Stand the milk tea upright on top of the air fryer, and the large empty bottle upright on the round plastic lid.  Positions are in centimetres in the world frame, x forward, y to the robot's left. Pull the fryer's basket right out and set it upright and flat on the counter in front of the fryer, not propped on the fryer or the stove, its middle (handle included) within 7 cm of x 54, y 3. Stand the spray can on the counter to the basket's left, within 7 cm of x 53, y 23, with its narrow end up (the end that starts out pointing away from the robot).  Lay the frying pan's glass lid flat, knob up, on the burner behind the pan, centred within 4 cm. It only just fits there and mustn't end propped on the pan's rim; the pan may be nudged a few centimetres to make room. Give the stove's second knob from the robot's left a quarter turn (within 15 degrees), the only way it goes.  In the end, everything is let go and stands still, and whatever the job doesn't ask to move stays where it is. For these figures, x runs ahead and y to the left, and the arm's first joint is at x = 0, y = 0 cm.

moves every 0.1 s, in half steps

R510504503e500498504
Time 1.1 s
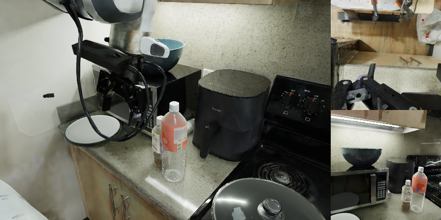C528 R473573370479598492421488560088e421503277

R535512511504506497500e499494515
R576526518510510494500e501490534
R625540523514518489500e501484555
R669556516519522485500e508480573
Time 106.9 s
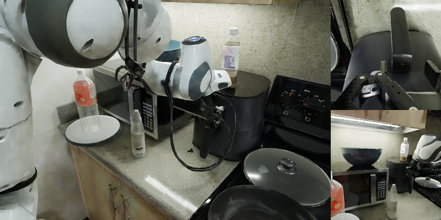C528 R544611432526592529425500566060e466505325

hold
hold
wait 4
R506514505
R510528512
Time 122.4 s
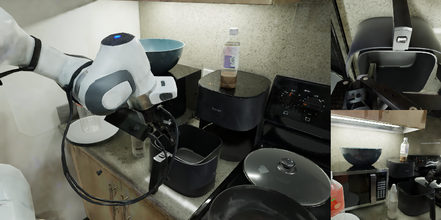C528 R501603394526592529425500566088e410503294

hold
hold
hold
hold
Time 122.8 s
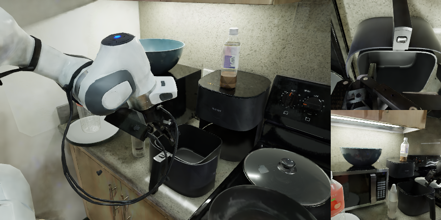C528 R501603394526592529425500566088e410503294

done
